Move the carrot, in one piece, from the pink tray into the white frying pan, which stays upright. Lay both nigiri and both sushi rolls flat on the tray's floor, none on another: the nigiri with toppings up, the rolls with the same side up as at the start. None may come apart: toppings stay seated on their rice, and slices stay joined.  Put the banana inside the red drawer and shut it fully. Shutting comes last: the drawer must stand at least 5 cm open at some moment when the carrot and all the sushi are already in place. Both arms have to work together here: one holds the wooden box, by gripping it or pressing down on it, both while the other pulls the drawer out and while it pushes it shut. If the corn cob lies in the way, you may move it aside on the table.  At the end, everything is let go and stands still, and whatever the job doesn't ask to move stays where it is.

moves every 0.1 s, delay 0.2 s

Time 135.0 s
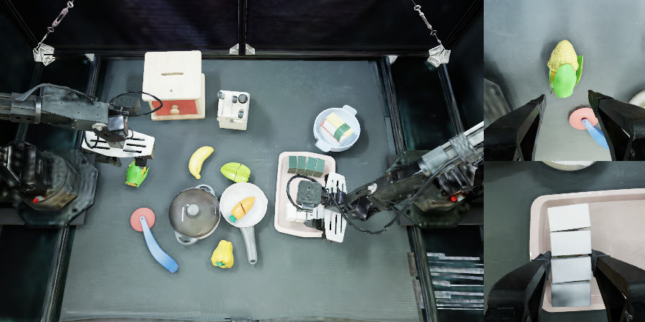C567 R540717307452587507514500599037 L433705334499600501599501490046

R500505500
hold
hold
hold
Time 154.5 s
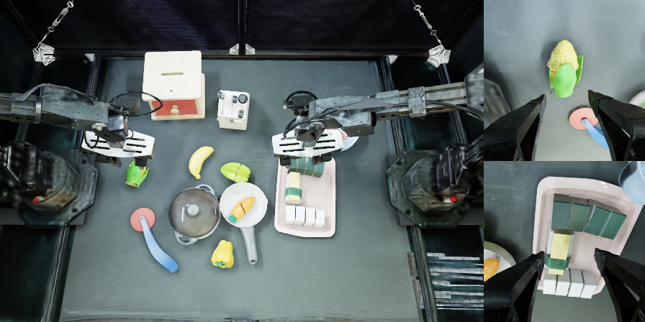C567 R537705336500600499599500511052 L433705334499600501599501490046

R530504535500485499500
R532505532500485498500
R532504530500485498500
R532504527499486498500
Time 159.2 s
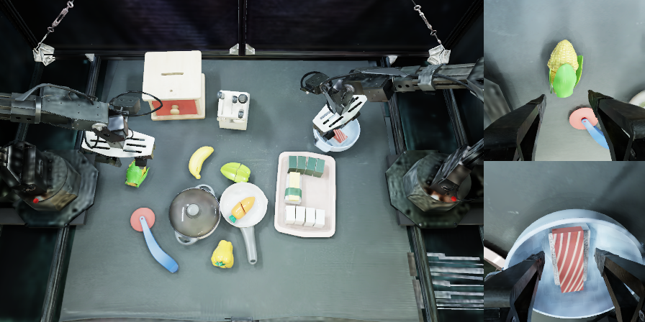C567 R563720364501600499578500562051 L433705334499600501599501490046

hold
hold
hold
R500499500500500500485
R500500500500500500485
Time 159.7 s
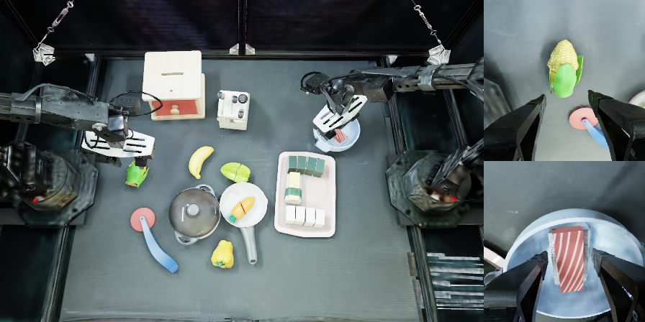C567 R563720364501600499578500562045 L433705334499600501599501490046

R500500500500500500491
R500500500500500500492
R500500500500500500492
R502494499
R503489498
R504483498
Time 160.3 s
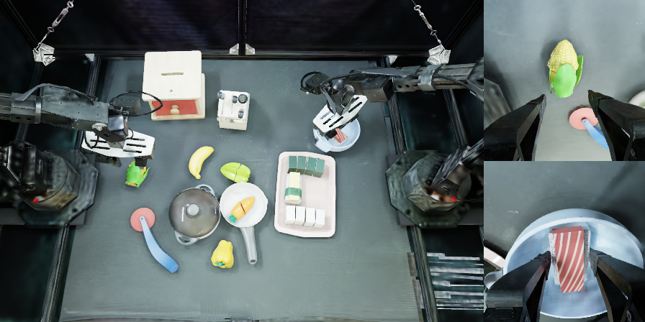C567 R563720364501600498578500562039 L433705334499600501599501490046

R504481499
R503480499
R502481499
R501480500
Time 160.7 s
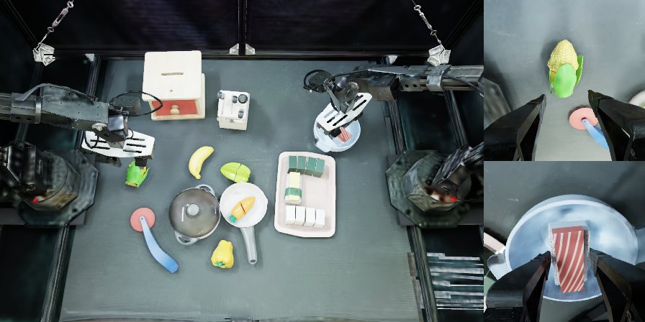C567 R564716363502600498578500562039 L433705334499600501599501490046

R500479502
R497478504
R496478505
R495477506
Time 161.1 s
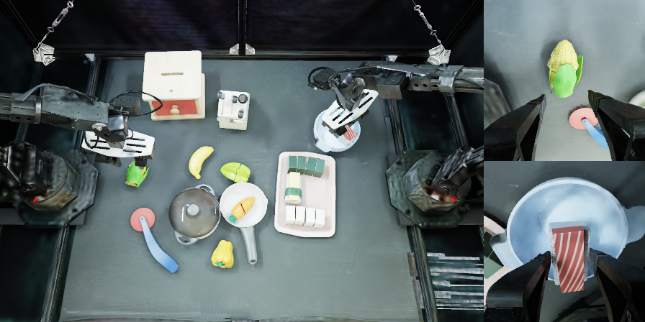C567 R567711361503600497578500563039 L433705334499600501599501490046

R495477505
R495476505
R496479505
R495485505
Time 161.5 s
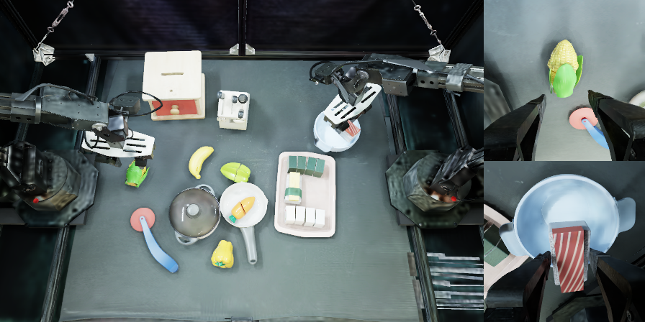C567 R566705361503600497578500563039 L433705334499600501599501490046

R495490505
R495492505
R496493505
R496493505
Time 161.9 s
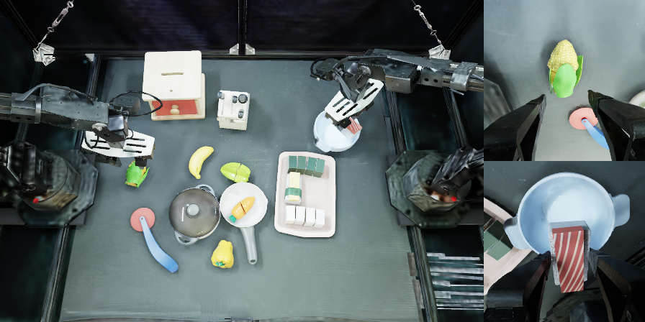C567 R566702361503600497578500563039 L433705334499600501599501490046

R497495504
R498497503
R499499502
hold
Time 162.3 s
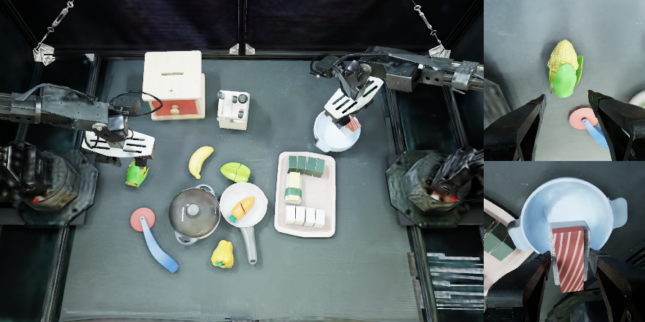C567 R566701362501600498578500563039 L433705334499600501599501490046

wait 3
R499500499501498500490
R498500497501495500490
R495500495500489500490
R493501490500482499490
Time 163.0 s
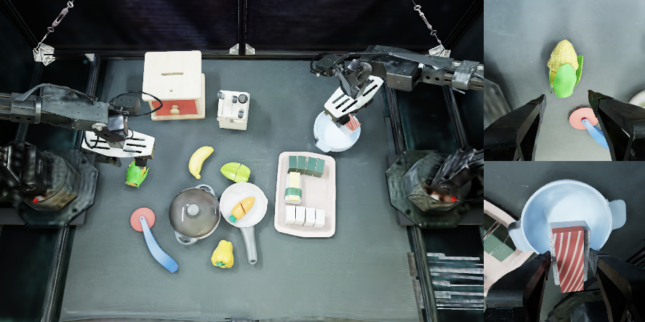C567 R565700363501600499578500563039 L433705334499600501599501490046

R491502486500477499490
R489502482500472499490
R488503480500468499490
R487504477499464499490
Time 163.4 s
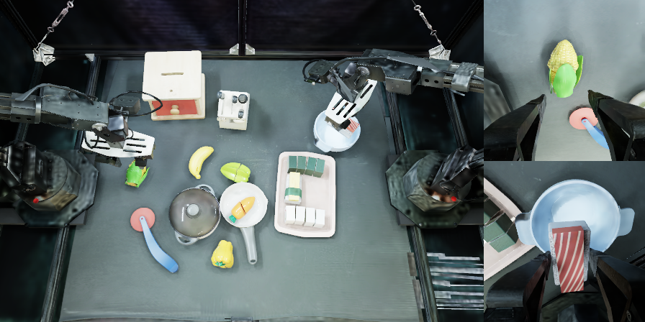C567 R563700360501600499563500578039 L433705334499600501599501490046

R486504476499462499490
R486504474500459499490
R486505472500457499490
R487505470499456499490
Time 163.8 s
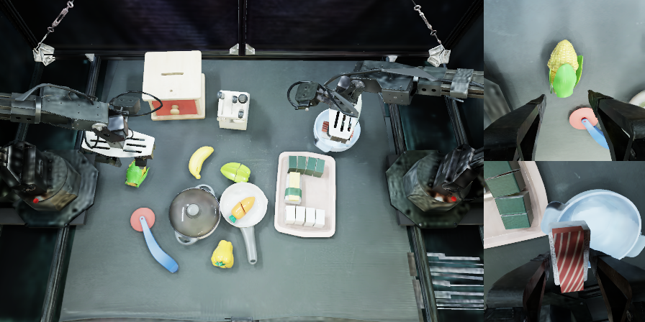C567 R559700354501600500524500597039 L433705334499600501599501490046

R488505469499455499490
R489506468499455498490
R490506467500456498490
R492506467500456498490
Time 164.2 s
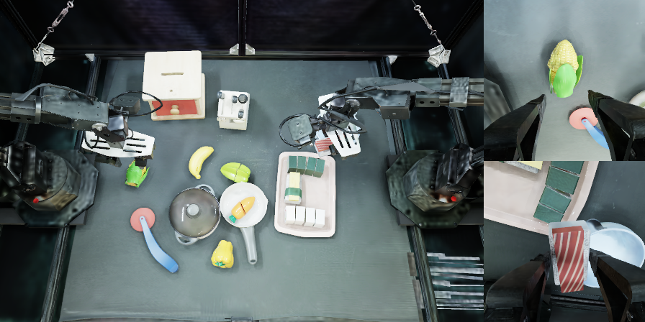C567 R555701345501600500469500595039 L433705334499600501599501490046

R493505468500457499490
R495505469499460499490
R497506471500463498490
R499506472500465498490
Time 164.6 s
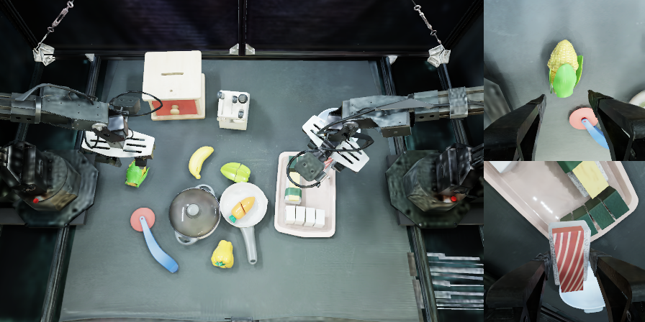C567 R551701336500600500425500566039 L433705334499600501599501490046

R500506474500468498490
R501506477500473498490
R502506481500478497490
R503506485500484497490
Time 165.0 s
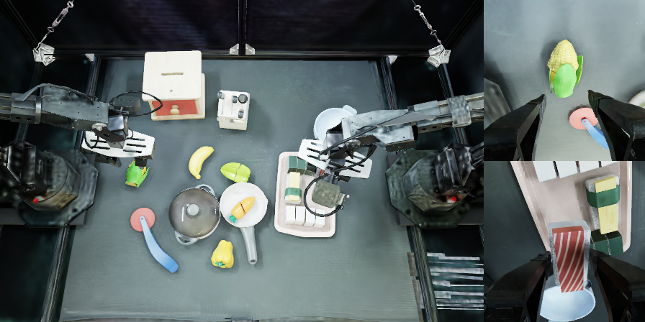C567 R549701328499600500406499534039 L433705334499600501599501490046

R504505490500489497490
R503505494500494498490
R503505496500497498490
R504505497
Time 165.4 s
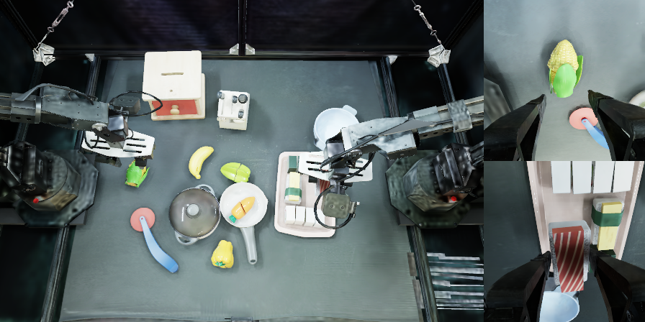C567 R549702324500600500401500513039 L433705334499600501599501490046

R504505496500498497490
R504505497500498498490
R504504497
R503503498
R503502499
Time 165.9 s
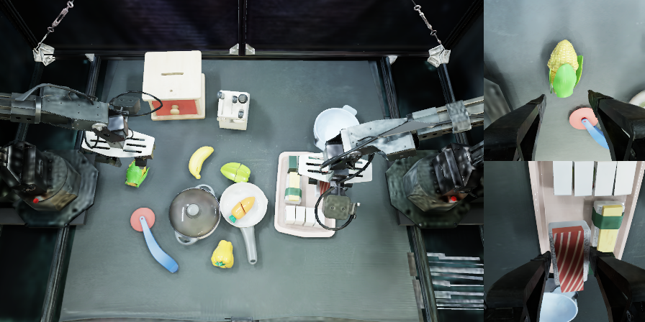C567 R549702323500600501401500511039 L433705334499600501599501490046

R503502499
R503502499
hold
hold
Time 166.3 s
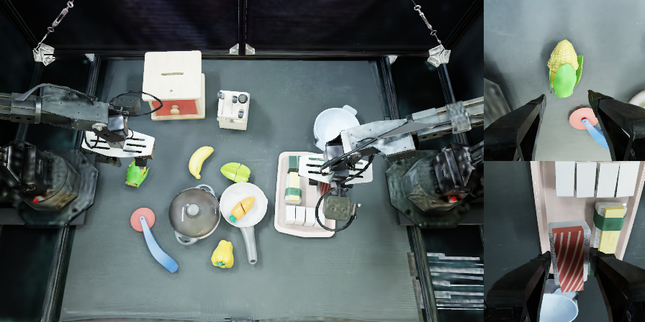C567 R549703323501600501401501511039 L433705334499600501599501490046

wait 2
R499505500
R498512501
R497516501
R497517502
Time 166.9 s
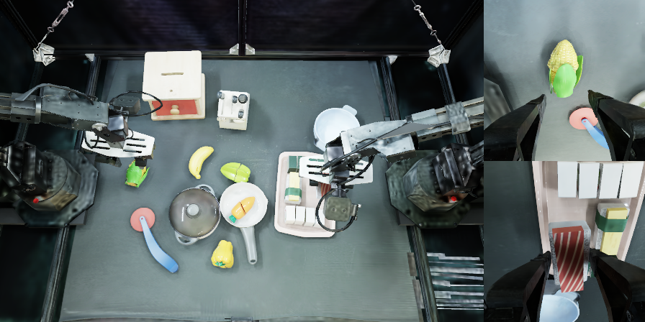C567 R549704323501600501401501510039 L433705334499600501599501490046

R497516501500501500490
R499516502
R500516502
R500517502
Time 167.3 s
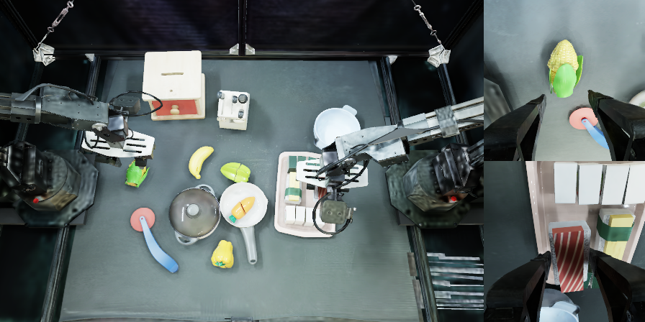C567 R549709323501600500401501510039 L433705334499600501599501490046

R499515502
R500516502
R500516502
R500517502
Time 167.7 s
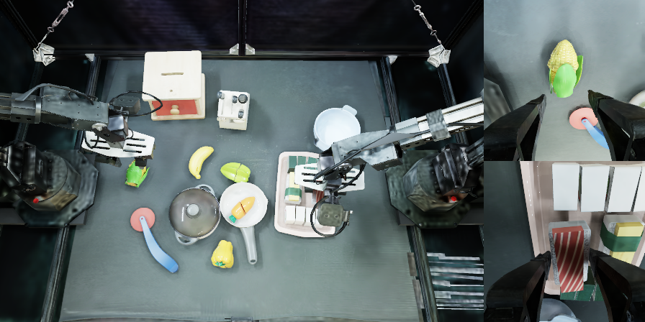C567 R549714323502600500401502510039 L433705334499600501599501490046

R500511502
R501506502
R501502502
R500501502
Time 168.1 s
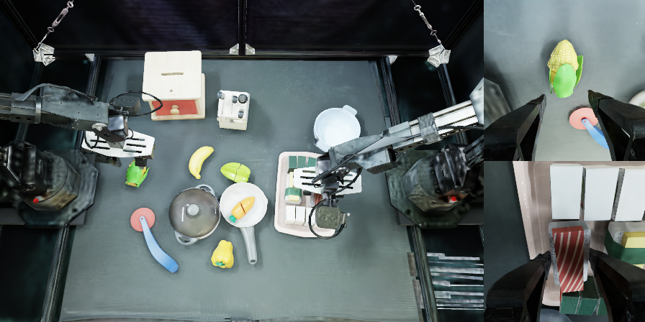C567 R549719323502600500401502510039 L433705334499600501599501490046

R500500502
R500500502500501500514
R500500502500501500510
R500500502500501500506
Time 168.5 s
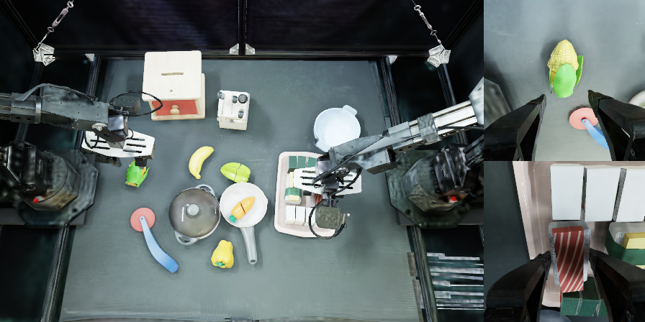C567 R549720323502600500401502510040 L433705334499600501599501490046

hold
hold
hold
R500494501
R500488501
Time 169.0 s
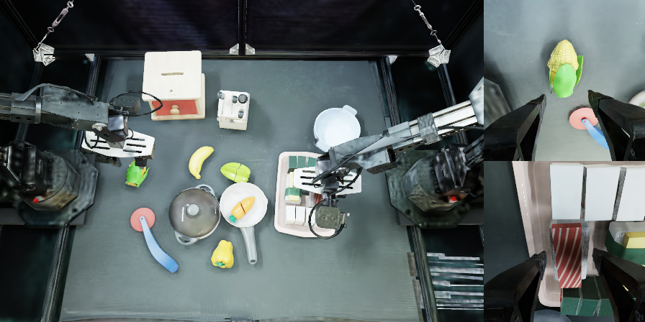C567 R549720323502600500401502511048 L433705334499600501599501490046

R499483500
R495479499
R493478499
R493478499500500503500
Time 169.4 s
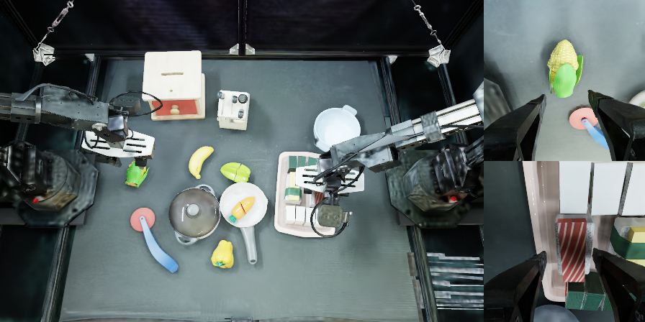C567 R551717323504600501401504511048 L433705334499600501599501490046

R492477499500500503500
R493477499
R493479499
R493485499500499503500
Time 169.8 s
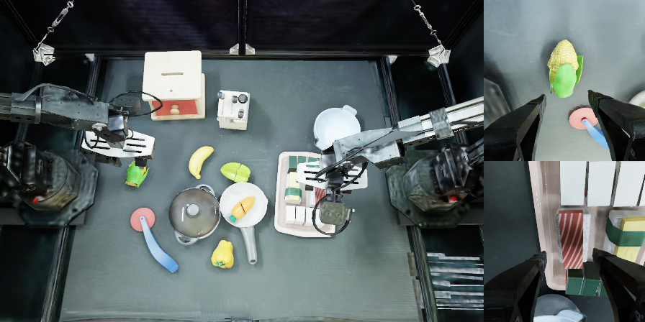C567 R550712323504600501401504512048 L433705334499600501599501490046

R493490499500499503500
R493493499500499503500
R493493499
R493493499
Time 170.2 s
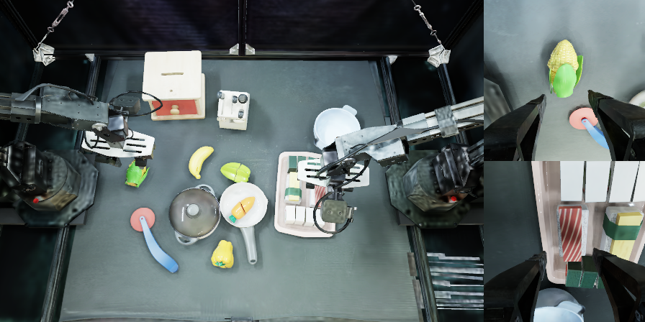C567 R550709323504600501401504512048 L433705334499600501599501490046

R495495499
R497497500
R498498500
R498499499
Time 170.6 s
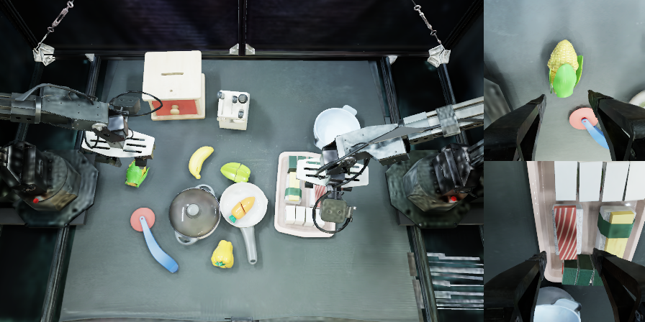C567 R549708323502600501401502512048 L433705334499600501599501490046

hold
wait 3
R496499501499502500500
R486493504499508502500
R472485510499516504500
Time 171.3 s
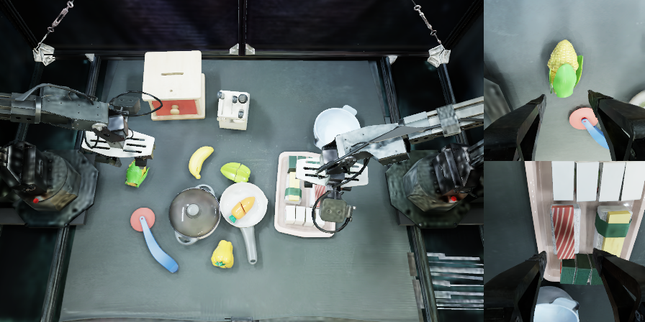C567 R548707323501600501401501511048 L433705334499600501599501490046

R457477518499524507500
R446471525498531509500
R439463532497536511500
R435457539496539512500
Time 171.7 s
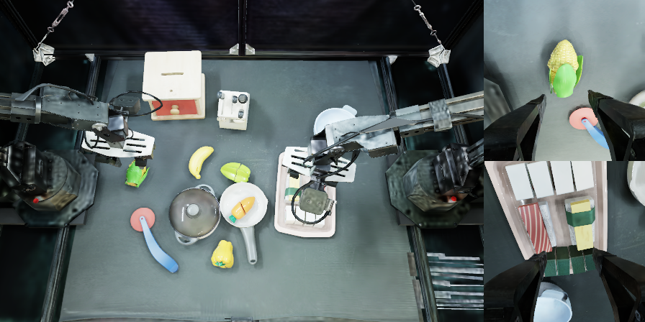C567 R537701326495600500405495530048 L433705334499600501599501490046

R437454545495541513500
R440452550495541514500
R446451553494540515500
R454452553494538515500
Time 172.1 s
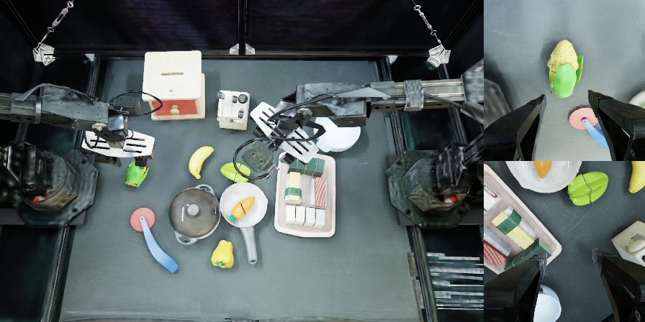C567 R518688337482598501426486566048 L433705334499600501599501490046

R463456550494534513500
R471462544495529512500
R480470535496522510500
R487479523497514507500
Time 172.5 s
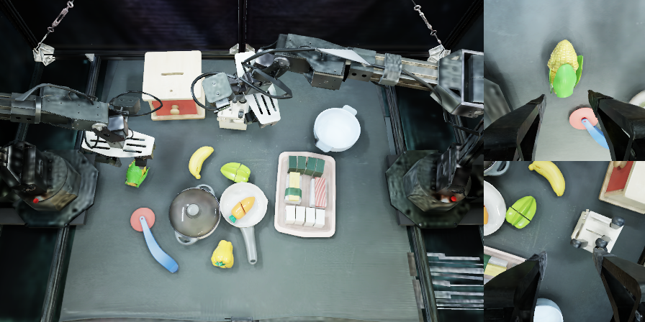C567 R499671355467594507471483594048 L433705334499600501599501490046

R494489512498507504500
R497494505499504502500
R498496503
R499496502
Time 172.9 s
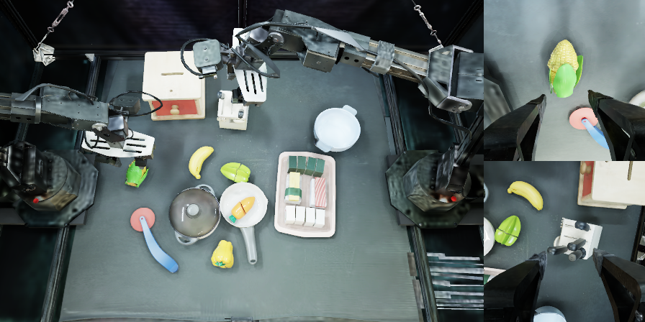C567 R495666362462592510487484598048 L433705334499600501599501490046

R499497502
R499497502
R499497502
R499498502
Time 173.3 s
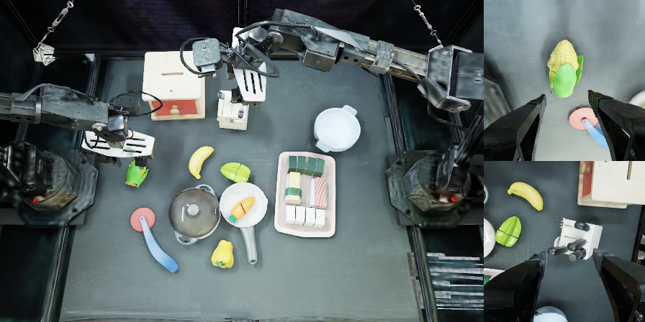C567 R495666362462592510488485598048 L433705334499600501599501490046

R500498502
hold
hold
hold
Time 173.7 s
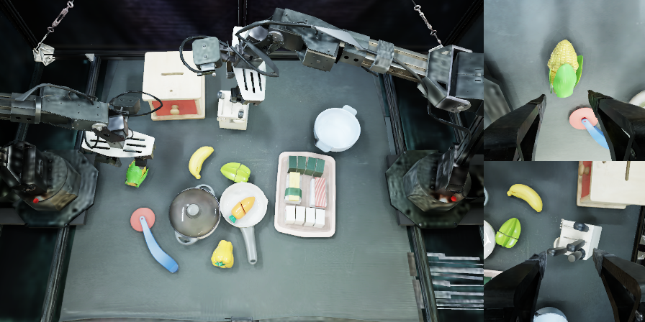C567 R495665363462592510489485598048 L433705334499600501599501490046

hold
R493503507499503502500
R473514526497512506500
R450531551495522510500
R439549571493529513500
R441556580492532515500
R453556575493528514500
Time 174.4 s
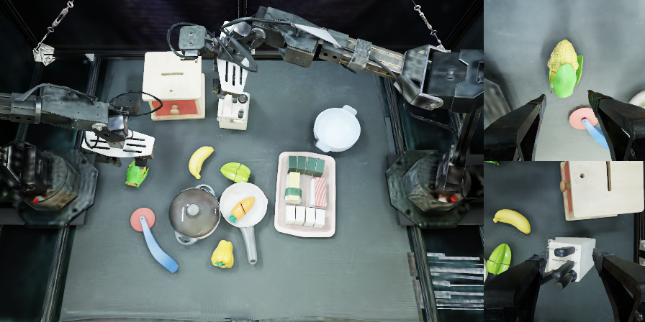C567 R483672373456589514508489599048 L433705334499600501599501490046

R469539553495519511500
R485519525498509506500
R493503506499502503500
R496498498
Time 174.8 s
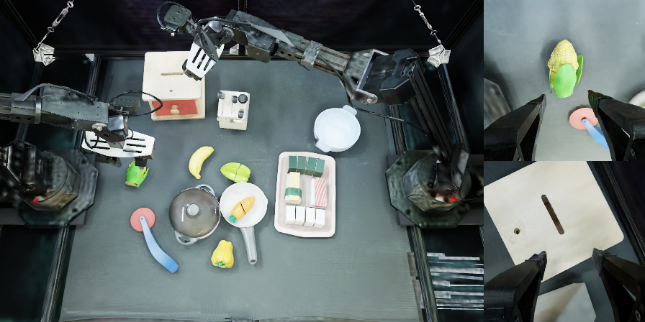C567 R469689395450584522539499592048 L433705334499600501599501490046

R497498496
R497497497
R497498496
R499499498
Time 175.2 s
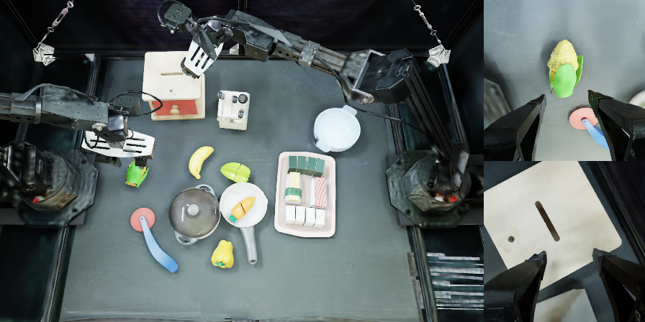C567 R467690398449583522541501591048 L433705334499600501599501490046

R499499497
R499499497
R499499498
R499499498
R500500498
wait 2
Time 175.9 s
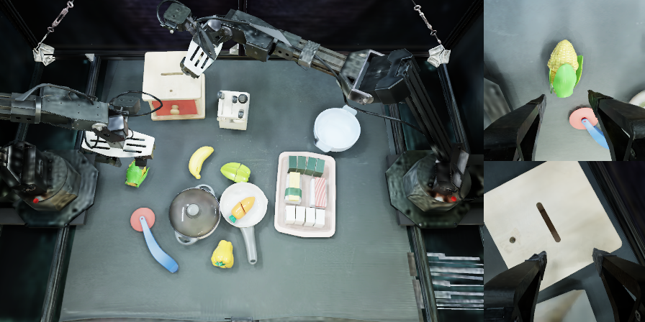C567 R467690397449583522541501591048 L433705334499600501599501490046

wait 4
L500501502
L501502508503498501500
L501503515507496502500
L502504523512494502500
L504505529516493502500
L507504535519493501500
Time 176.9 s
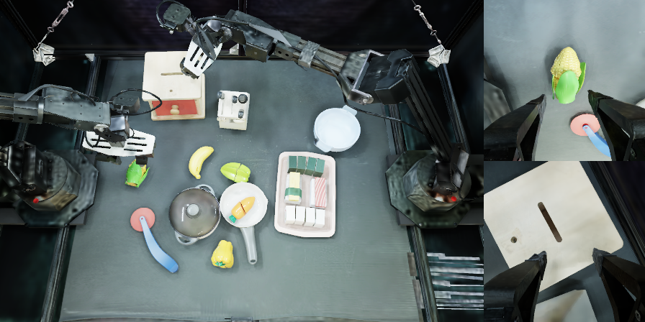C567 R467690397449583522540501591048 L433706337497600506600503493046

L511502538521494500500
L516500540523494498500
L519498540523495496500
L524495539523497494500
